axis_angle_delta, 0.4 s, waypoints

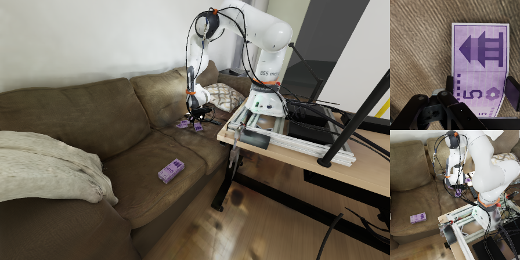R 431 -29 180, -5 -5 -100, 66 75 -7, 62. Camera -76 812 779, 44 -70 -56, -85 -53 0

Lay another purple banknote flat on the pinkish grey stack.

position: -4.1 14.0 5.0; rotation: 0.07 0.04 1.00 33.4; gripper: 2.2
